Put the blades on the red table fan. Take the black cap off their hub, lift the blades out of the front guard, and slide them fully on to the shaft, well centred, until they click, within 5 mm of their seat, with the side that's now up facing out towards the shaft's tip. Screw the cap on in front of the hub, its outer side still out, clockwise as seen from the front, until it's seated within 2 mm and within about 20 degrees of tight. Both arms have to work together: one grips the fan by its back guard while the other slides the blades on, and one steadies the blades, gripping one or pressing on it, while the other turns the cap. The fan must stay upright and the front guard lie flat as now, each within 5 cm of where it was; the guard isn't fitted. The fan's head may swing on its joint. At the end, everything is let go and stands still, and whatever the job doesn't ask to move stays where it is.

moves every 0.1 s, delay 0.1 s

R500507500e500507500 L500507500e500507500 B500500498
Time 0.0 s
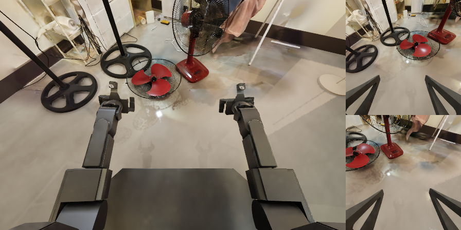C560 R575630349507557582599488500099e581604232 L440627350492553585599513501099e435603232

R502516498e500514499 L500514500e501514500
R502523498e500521499 L500520500e501521500
R502528499e500526499 L500526500e501527500
R501531500e500531500 L501530501e501531500
R501535500e500535500 L500535500e500535500
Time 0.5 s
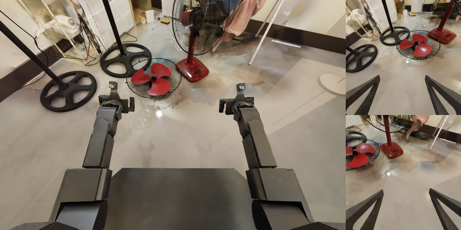C560 R575630349507557582599488500099e581603232 L440626350492553585599513501099e435603232

R500539499e500539500 L500538500e500539500
R500543498e500543499 L499542499e500543500
R499543498e500547500 L500543499e499547500
R499543498e500551500 L501543499e499551500
R497544498e501555500 L502543499e499554500
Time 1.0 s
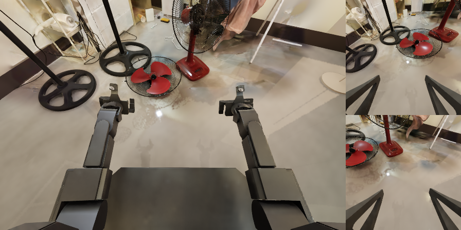C560 R576633349508556583599487500099e581603232 L439630351492552585599514501099e435603232

R498538498e502552500 L503537499e499553500
R497532498e502550500 L504531499e499550500
R497526499e503548500 L504526499e498548500
R497523500e503546500 L504524500e498546500
R497521501e503544500 L504523500e498544500
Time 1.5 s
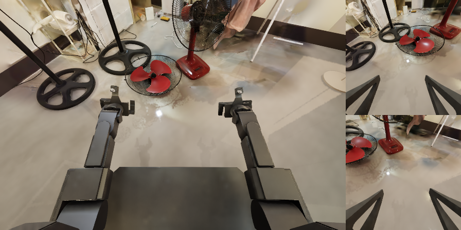C560 R576636349508557582599487500099e580603232 L439632350491553584599514501099e435603232

R497520501e503542500 L504520501e498542500
R498520501e503540500 L504518502e498540501
R498519501e503538500 L504518502e498538501
R498519501e502536500 L503519501e498536500
R499519500e502534499 L503518501e498534500
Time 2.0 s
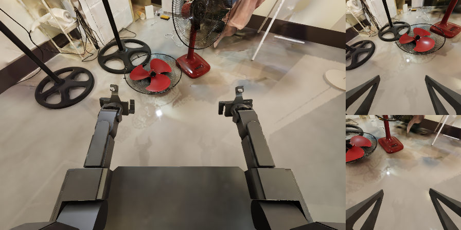C560 R576633349507557582599487500099e580603232 L439631350491554584599514501099e435603232

R500519500e502532499 L503518501e499532500
R500519501e502530500 L504518501e499531500
R500519501e502528500 L504519501e500529501
R500520500e502526500 L503518502e500527501
R500519500e502524500 L503518502e500525501
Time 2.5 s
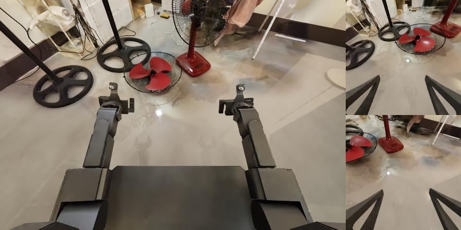C560 R575631349507557582599488499099e580603232 L439628350491554584599513502099e435603232

R500519500e502522500 L503518501e500523500
R501517501e502520500 L503517501e500521500
R501516500e502518500 L503515501e500519500
R501513500e502515500 L503512501e500516500
R501510500e502512500 L503510501e500513500
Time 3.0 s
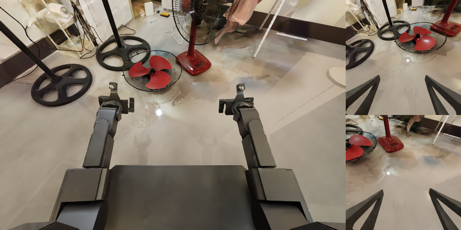C560 R575630349507557582599488499099e580603232 L439628350491554584599513502099e435603232

R501506501e502509500 L503506501e500510500
R501504501e502506500 L503504500e500507500
R501502500e502504500 L503502500e500504500
R501502499 L503501500
R501501499 L502501501
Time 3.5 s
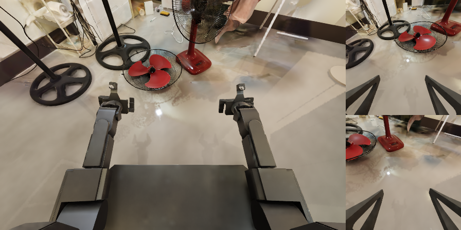C560 R575630349507557582599488499099e581603232 L439628350491553584599513502099e435603232

R501501500 L503501501
L502501500
L501502500
R502501500
R502501500
L501502500
L501502499
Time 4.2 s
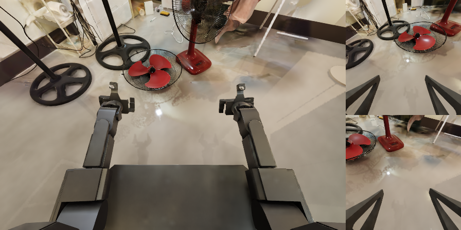C560 R575630349507557582599488499099e581603232 L440627350492553584599513501099e435603232

hold
hold
R496496500500498499460 L495503496498500500471
R492490501501496498460 L489505492495500499471
R482474504503491495460 L473508481490499499484
R474463505504487492476 L456511470486498500500
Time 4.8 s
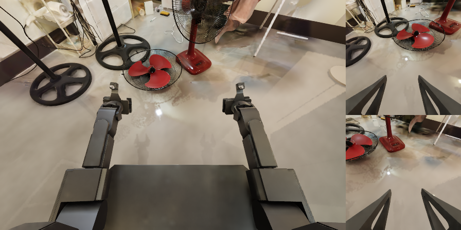C560 R573628349505557582599486503057e582603233 L440629349494558581599510500068e433603232

R467450507507484490492 L440514460483497500500
R462442508508482489500 L437516457480498499500
R459435510508480489500 L435515457480498500500
R459435510508480489500 L435515457480497500500
R461436510509481490500 L436519455478497500500
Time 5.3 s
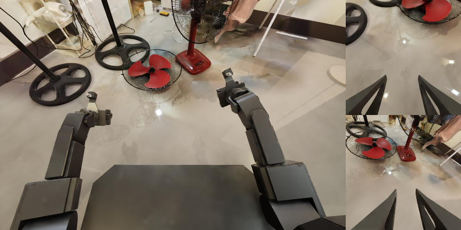C560 R555606351488553584589468532041e588600240 L417636330498582557600504497069e418597224

R460438509508481490500 L436524453477497500500
R460439508508481489500 L440522456479497499500
R460438508508481490500 L445520460481497499500
R460439507508481490500 L460515471487497500500
R461440508508481489500 L471511480491497501500
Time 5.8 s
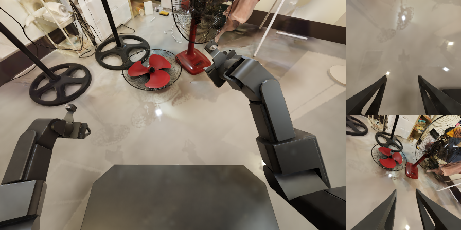C560 R534578354468549581565449556041e592591261 L393644311500597526600500498069e404588221

R461441508507481489500 L486506489495498500500
R462442510507482490500 L490503493
R461445510506482490500 L492501497
R459448510505482490500 L492500497
R454446510505481490500 L492500497e492495498
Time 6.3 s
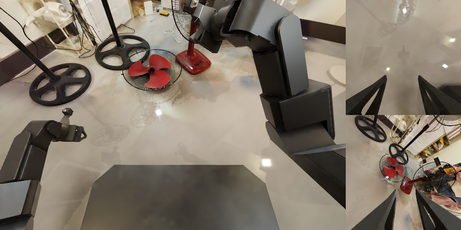C560 R516549356451549572531432567041e591571287 L390647308500598521600500499069e402587221

R452446509505481490500 L492500497e491494498
R454447510504482490500 L493502495
R454448509503482490500 L499505497
R458453509503484491500 L503505498
R462459508503486492500 L503504499
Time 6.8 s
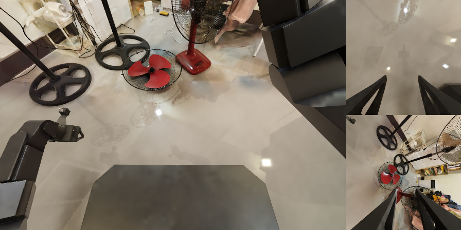C560 R496522359439554558493423564041e582542308 L388646307499598520600501500069e400585221

R472475506500491495500 L502502500
R480485505499495497500 L501502500
R487495501499496499500 L501501501
R490501500
R491502499
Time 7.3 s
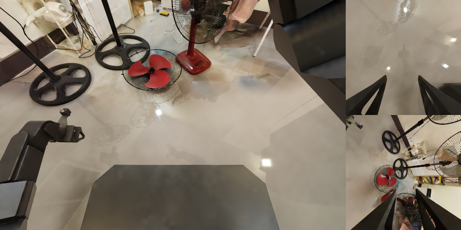C560 R489511361436557551480423561041e575525313 L388646307499598520600501500069e400585221

R491502498
R491502498
R493501498
R497501500
hold
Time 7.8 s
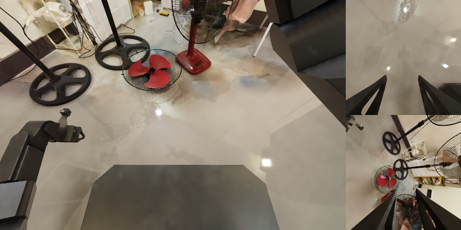C560 R487511361435557550480423561041e574525314 L388646307500598520600500500069e400585221

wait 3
B504498500
B509496500
B513494499
B517492499
B518491499
B519491499
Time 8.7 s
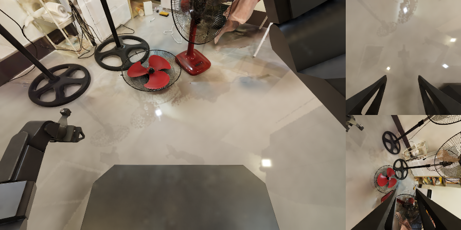C560 R486512361435557550479423561041e573525314 L388646307500598520600500500069e400585221

B519491499
B519491499
B519491499
B518491499
B518491499
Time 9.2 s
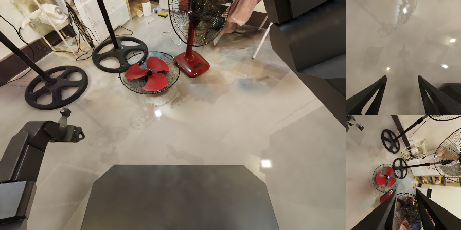C560 R486511361435557550479423561041e573525314 L388646307500598520600500500069e400585221

B518491498
B518491498
B518490498
B519490499
B519490499
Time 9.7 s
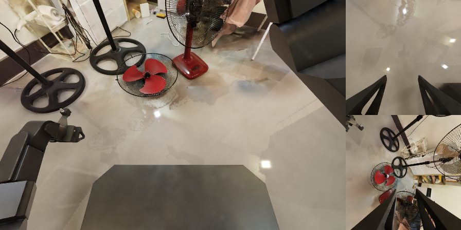C560 R486511361435557550479423561041e573525314 L388646307500598520600500500069e400585221

B519491499
B519491499
B518491499
B518491499
B518491498
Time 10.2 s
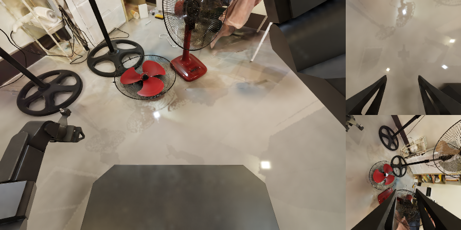C560 R486511361435557550479423561041e573525314 L388646307500598520600500500069e400585221

B518491498
B518491498
B519491499
B519491499
B519491499
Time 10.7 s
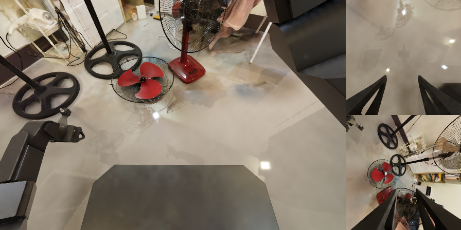C560 R486511361435557550479423561041e574525314 L388646307500598520600500500069e400585221

B519491499
B518490498
B518490498
B518490499
B518491499
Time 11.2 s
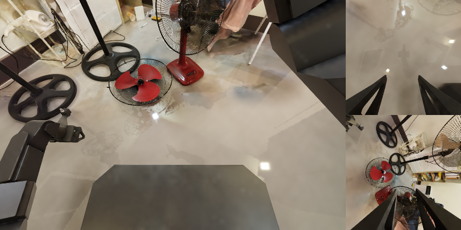C560 R486511361435557550479423561041e573525314 L388646307500598520600500500069e399585221

B518491499
B519491499
B519491498
B519491498
B519491499
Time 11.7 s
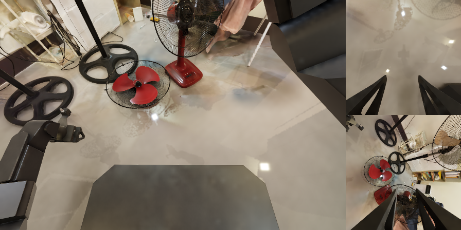C560 R486511361435557550479423561041e573525314 L388646307500598520600500500069e400585220

B518491499
B518491499
B518491499
B518491498
B519491498
